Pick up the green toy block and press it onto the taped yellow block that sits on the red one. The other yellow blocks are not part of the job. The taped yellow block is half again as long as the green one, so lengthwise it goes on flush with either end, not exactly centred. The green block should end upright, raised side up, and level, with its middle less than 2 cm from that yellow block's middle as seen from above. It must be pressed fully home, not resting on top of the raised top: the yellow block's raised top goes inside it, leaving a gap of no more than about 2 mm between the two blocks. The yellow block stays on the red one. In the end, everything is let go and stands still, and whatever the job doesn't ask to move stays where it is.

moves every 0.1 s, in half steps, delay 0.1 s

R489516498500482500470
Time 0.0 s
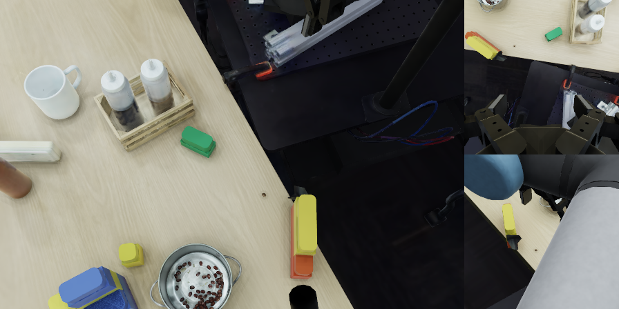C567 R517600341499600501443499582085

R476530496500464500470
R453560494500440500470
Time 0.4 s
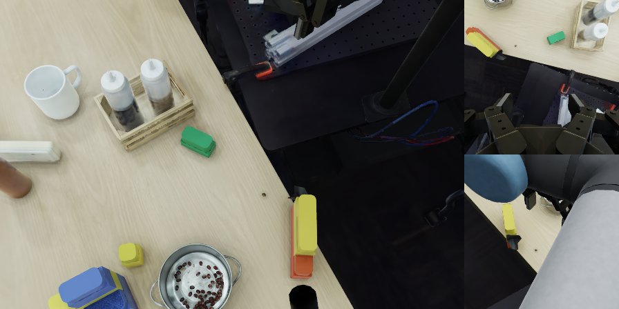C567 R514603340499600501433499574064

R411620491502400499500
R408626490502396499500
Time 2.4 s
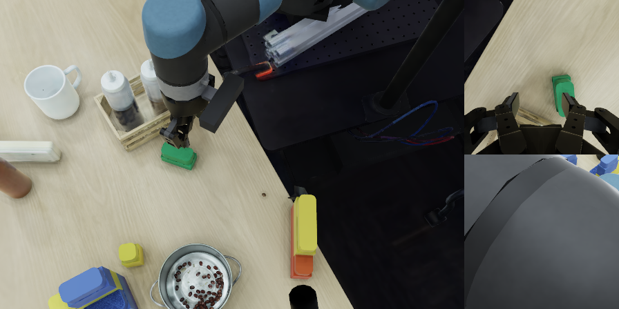C567 R482672335499600500452499412055

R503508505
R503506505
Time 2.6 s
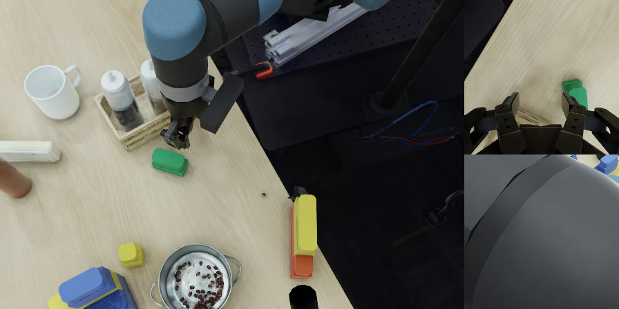C567 R482673335499600500453499411055

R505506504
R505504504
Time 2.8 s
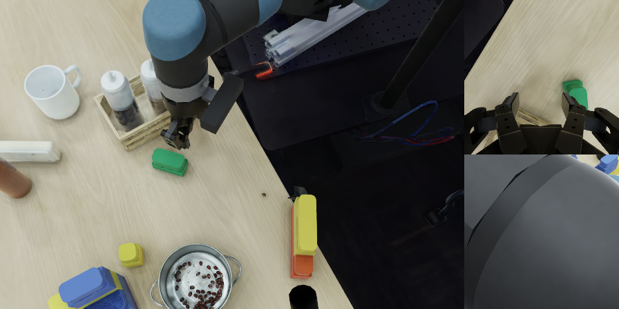C567 R482673335499600500454499411055

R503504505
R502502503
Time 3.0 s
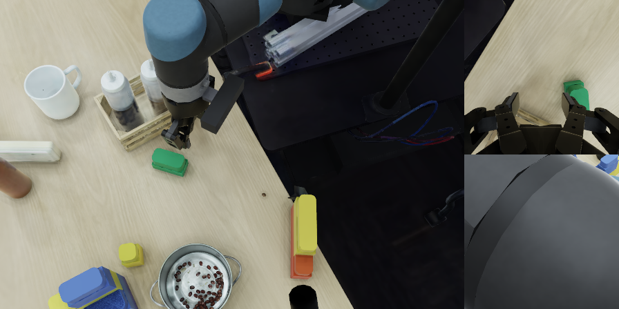C567 R482673335500600500454500411055

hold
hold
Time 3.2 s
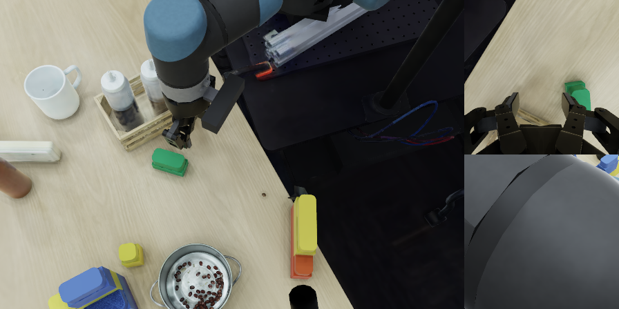C567 R482674336500600500454500411055

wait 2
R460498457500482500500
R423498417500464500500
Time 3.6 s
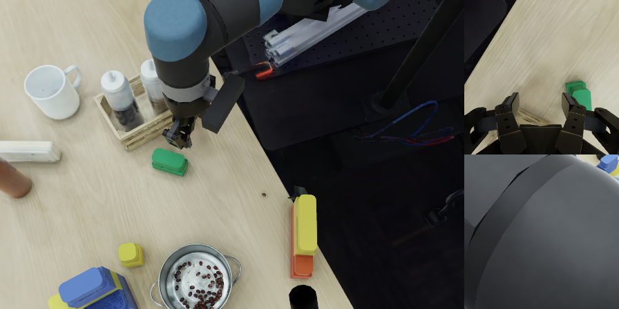C567 R482674336500600500454500411055

R412498412500464500500
R413498420500472500500
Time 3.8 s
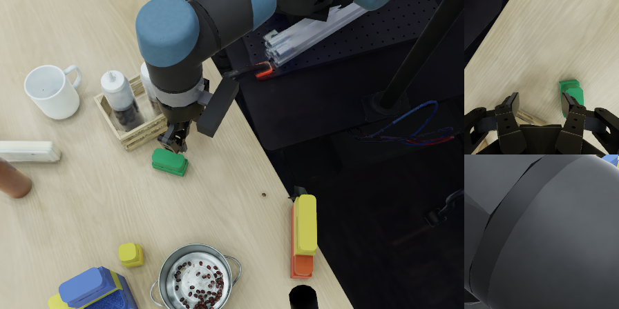C567 R479674332500600500459500409055

R438498445500482500500
R462498467500490500500
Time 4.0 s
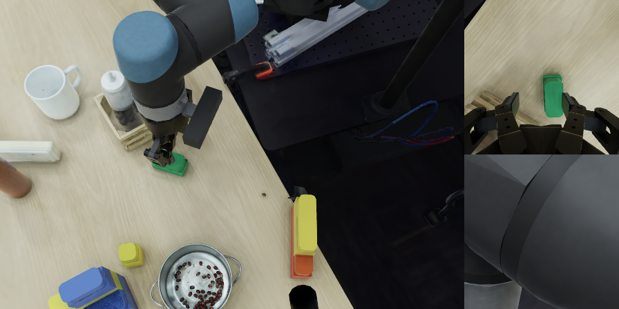C567 R473674327500600500465500406055

R479500482
R491500489
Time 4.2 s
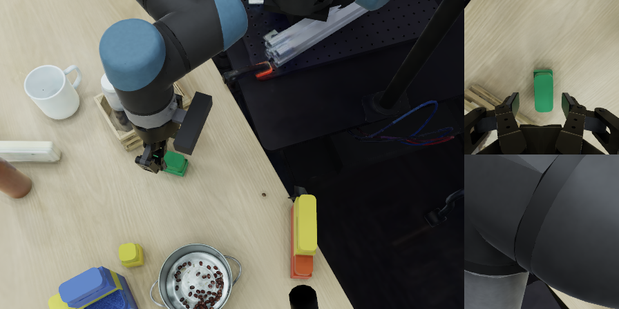C567 R470674325500600500468500405055

R496500493
R498500497
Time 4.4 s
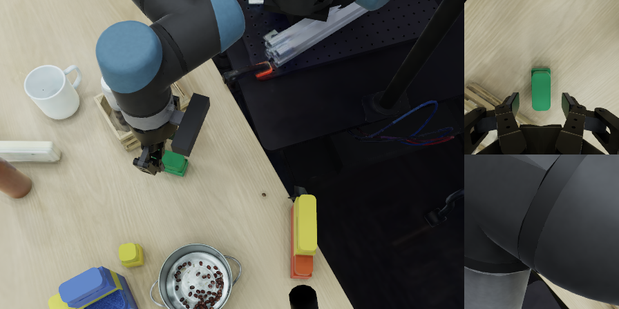C567 R470674324500600500468500405055

hold
hold
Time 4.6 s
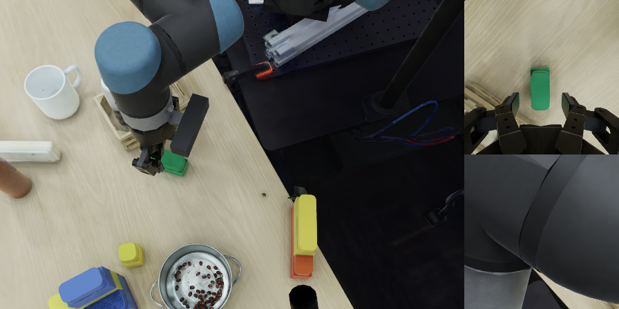C567 R469674324500600500468500405055

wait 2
R502512499
R503524498500498500500
R502542499
